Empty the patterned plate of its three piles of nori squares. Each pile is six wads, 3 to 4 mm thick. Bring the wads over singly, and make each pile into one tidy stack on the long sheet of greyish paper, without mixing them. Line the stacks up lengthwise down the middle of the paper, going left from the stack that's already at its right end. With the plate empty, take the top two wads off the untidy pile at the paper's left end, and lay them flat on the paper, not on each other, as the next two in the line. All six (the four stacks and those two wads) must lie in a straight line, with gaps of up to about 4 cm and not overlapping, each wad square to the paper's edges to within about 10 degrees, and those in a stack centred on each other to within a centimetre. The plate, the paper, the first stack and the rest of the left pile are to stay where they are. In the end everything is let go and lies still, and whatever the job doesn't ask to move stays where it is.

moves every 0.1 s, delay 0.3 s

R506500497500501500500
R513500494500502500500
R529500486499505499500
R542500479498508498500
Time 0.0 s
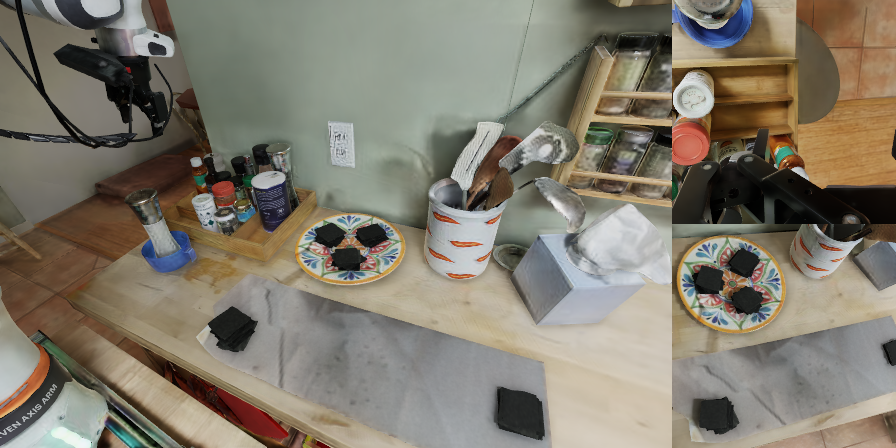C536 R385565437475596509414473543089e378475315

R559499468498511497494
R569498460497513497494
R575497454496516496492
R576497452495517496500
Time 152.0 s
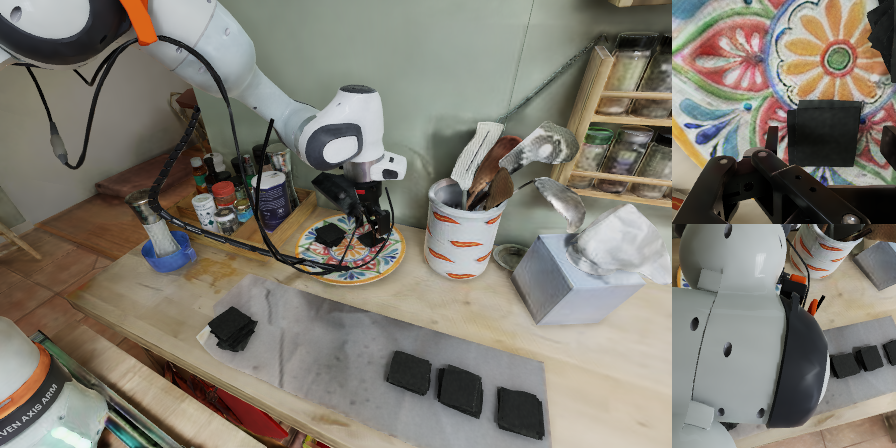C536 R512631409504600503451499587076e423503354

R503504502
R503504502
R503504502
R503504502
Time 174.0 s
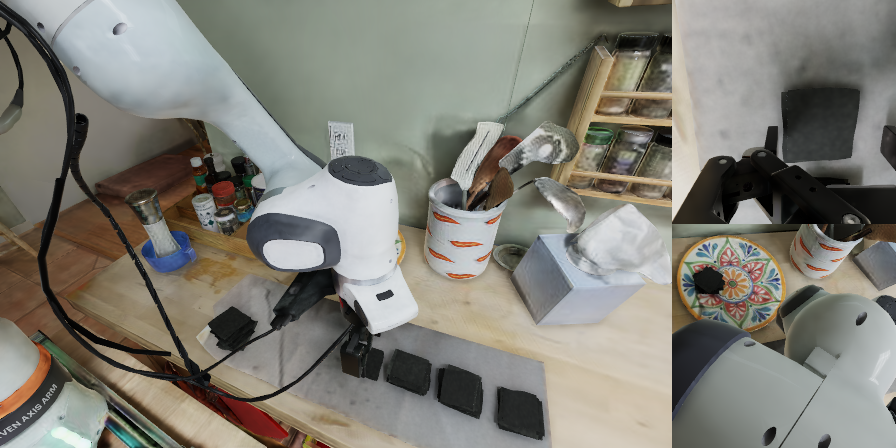C536 R504630332501600500540499592076e417486330

R475478584502478502500
R476486584501475502500
R477491582501473502500
R479495581501472502500
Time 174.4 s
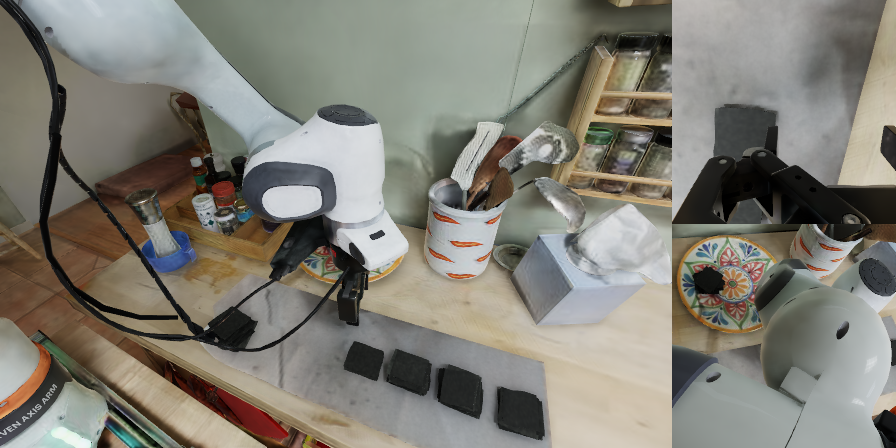C536 R500620355500600504523496597076e410483330

R482499580501472502500
R484505581501474502500
R485509583501476502500
R488514574501481502500
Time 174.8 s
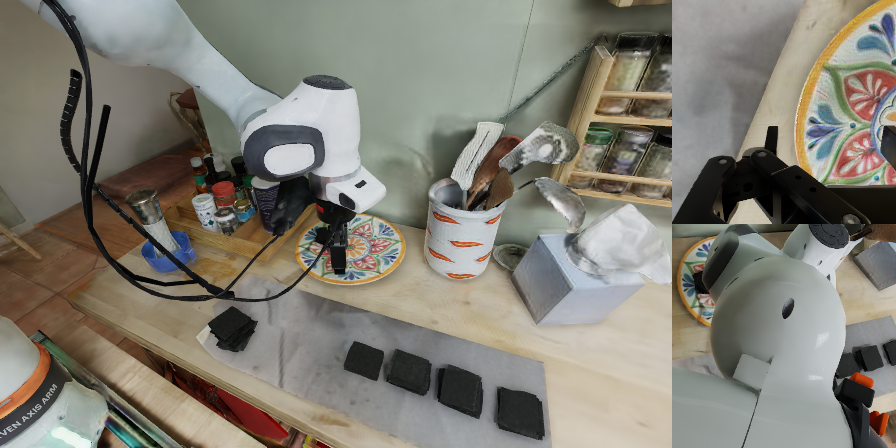C536 R492617385497600507492493599076e409485336

R490518566500486502500
R495521543500491502500
R499522526499495502500
R502518511
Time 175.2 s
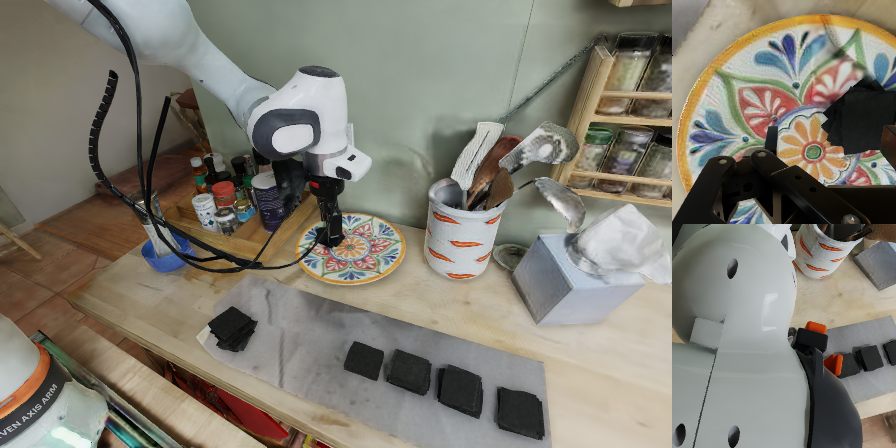C536 R488620405495600508474491596076e410488343

R503512505
R502507503
R502504503
R501503503
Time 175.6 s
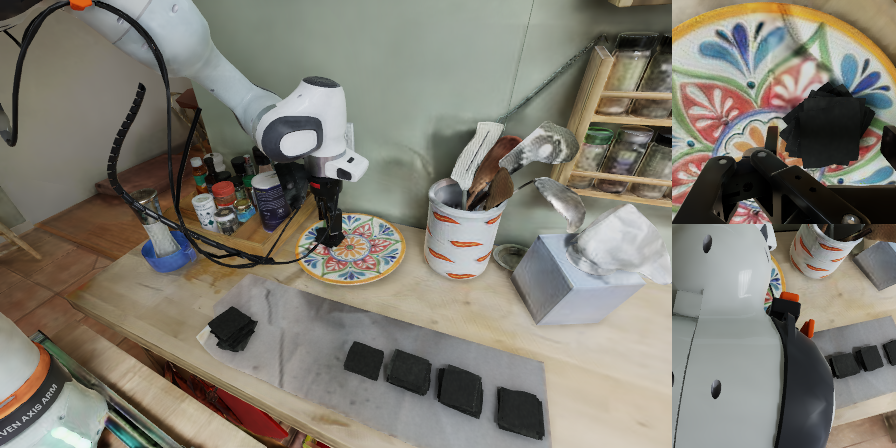C536 R487626411493600507471491595076e413493348

R501502503
R501502502
R501502502
R501502503
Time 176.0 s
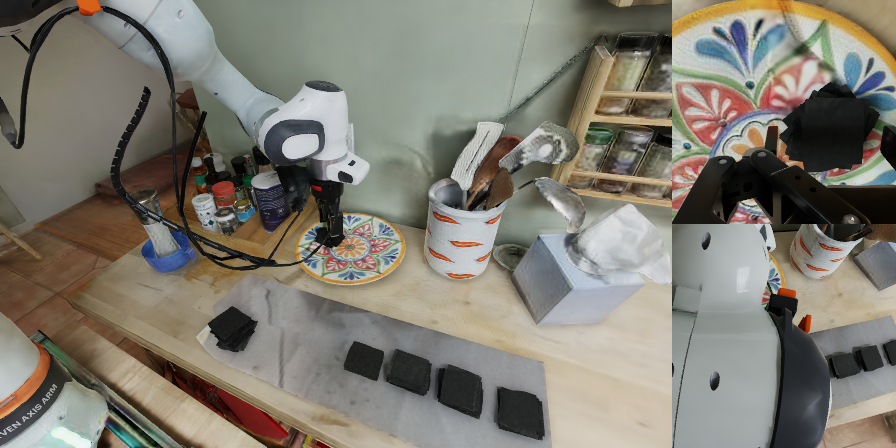C536 R487627411493600507471491595076e414494349

R501502503
R501502503
R501502502
R501502502
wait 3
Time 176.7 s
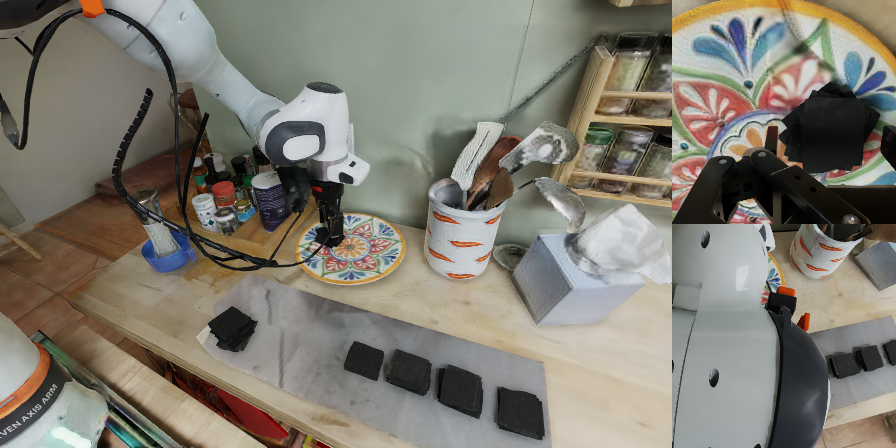C536 R488628411493599507470491595076e414494350

hold
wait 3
R499500499500500500460
R499500500500500500460
R499500500500500500461
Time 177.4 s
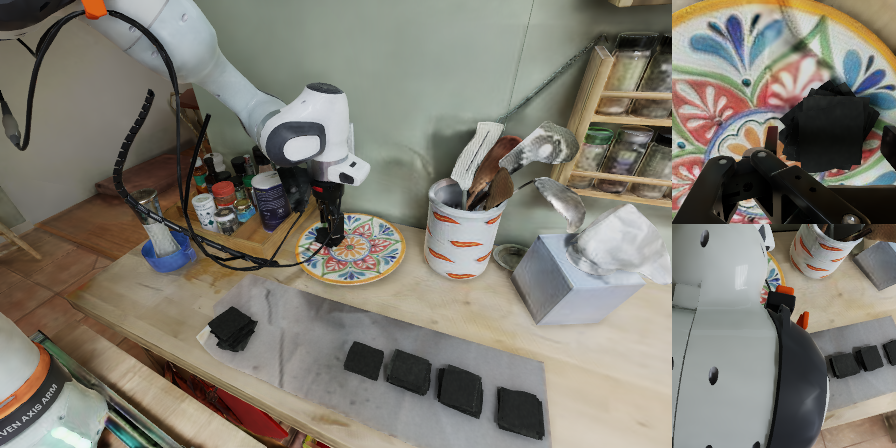C536 R488628412493599507470491595076e414494350

R499500500500500500470
R499500499500500500479
R499500499500500500488
R499498499500500500489
